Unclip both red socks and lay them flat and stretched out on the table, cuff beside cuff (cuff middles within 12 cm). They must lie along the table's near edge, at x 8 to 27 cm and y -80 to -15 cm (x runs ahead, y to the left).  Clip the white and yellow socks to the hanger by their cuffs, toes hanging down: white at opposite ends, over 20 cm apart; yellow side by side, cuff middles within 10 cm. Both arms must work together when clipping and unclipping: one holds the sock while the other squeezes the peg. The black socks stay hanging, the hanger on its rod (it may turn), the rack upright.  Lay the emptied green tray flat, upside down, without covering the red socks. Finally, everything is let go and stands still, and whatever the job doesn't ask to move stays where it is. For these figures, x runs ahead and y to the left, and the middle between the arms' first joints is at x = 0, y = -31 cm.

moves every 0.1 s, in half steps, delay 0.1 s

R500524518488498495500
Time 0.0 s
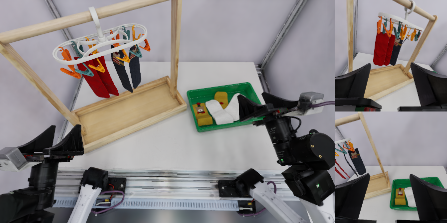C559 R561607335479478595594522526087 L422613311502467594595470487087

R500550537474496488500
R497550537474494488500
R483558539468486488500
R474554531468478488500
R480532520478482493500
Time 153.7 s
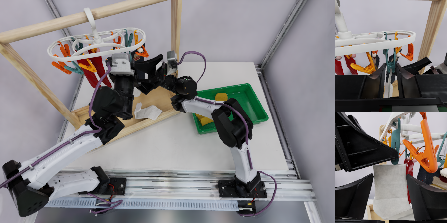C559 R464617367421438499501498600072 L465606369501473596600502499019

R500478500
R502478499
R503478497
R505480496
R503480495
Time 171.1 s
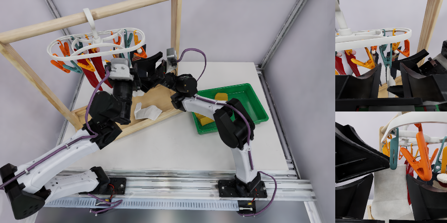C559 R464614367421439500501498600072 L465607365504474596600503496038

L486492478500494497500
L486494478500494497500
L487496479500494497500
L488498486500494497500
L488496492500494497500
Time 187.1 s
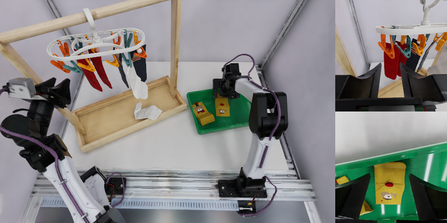C559 R575709403502587549600498499086 L411607351510473596599499489038

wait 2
R500504497 L496494511500500500506
R500510497 L494488524500500500506
R500516494 L490482535500498500508
R500522494 L490472538503496503505
R499526493 L492460528507494505500
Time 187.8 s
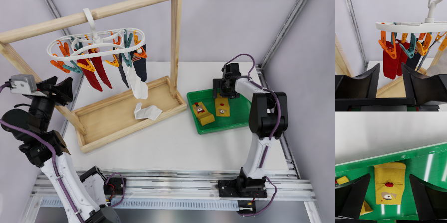C559 R575709403502587550600498499086 L410610356512477597599495487047

R499532490 L496454520509492508500
R499534487 L497456508511492509500
R501532486 L498456507511494509500
R501530486 L498456504511494509500
R501530486 L501456507512494508500
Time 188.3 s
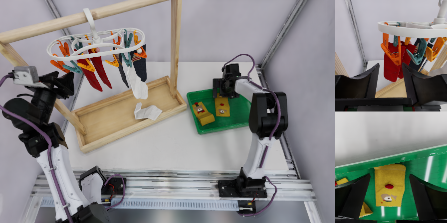C559 R575709404502586551600498499086 L409610361511478597599494488047

R500530484 L504456507512496508500
R501526486 L502460509512496508500
R501518492 L501458507512494508500
R500512497 L500456500514494509500
R499508498 L500454494512496511500
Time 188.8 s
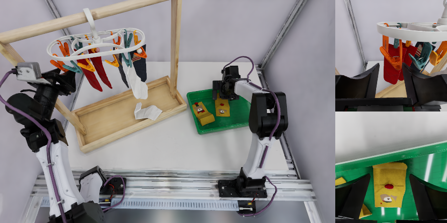C559 R575711402502587550600498499086 L410611365511479597599494488047

R499508498 L499454490512496511500
R500508497 L499454490511496509500
R500508497 L502456490512496508500
R500508497 L499458490511496506500
R500508497 L501466492508496506500
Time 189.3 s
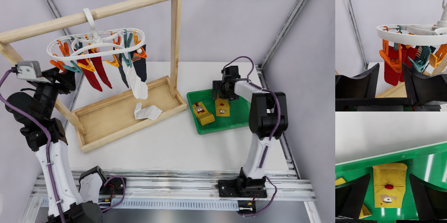C559 R575711402502586550600498499086 L410609365510477597599496489047

R500508497 L502476493507498505500
R500508497 L502488496
R500506497 L503496497
R500506497
R500504497
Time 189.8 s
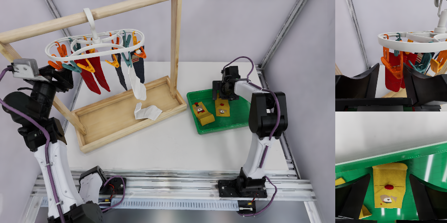C559 R575712402502587550600498499086 L410605364509474596599499490047

hold
hold
hold
hold
hold
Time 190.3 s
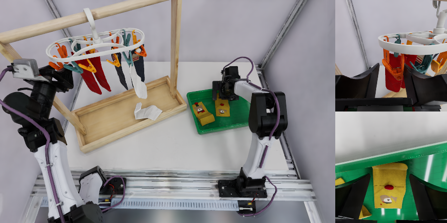C559 R575712402502587550600498499086 L410605364509473596599499490047

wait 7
L498504501
R500502500 L503504500499500498495
R500504500 L506504498499500498495
R500506500 L510504496499500498490
R501508502 L510504494499500498490
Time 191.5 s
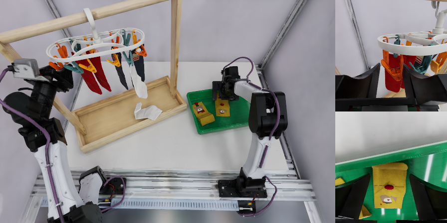C559 R575713402502587549600498499086 L411604364510473596599499489042

R501506502 L509508495497498500490
R500504503 L507512496496498498490
R498502504 L502516499493498498490
R500502506 L498518501493498498490
R500502506 L494520502493498498490
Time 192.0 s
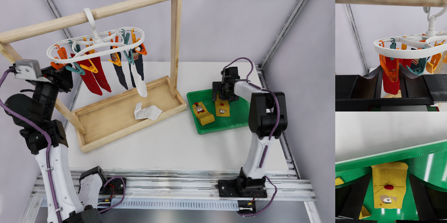C559 R575713401502587549600498499086 L413602362511471595599500488027

R500502506 L494520505493498498490
R498502504 L494520505493498498490
L494520505493498498491
L494520505493498498491
L495518504493498498495
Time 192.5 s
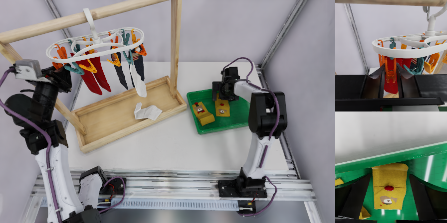C559 R575713402502587550600498499086 L413603362511471595599500489019

L495514504495498497495
L497512503496498498495
L496508501499498498505
L497506503
L498506501
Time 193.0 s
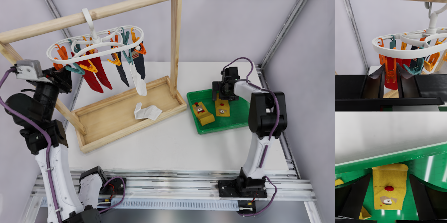C559 R574713402502587550600498499086 L413605363510474596599499489019

hold
hold
hold
hold
hold
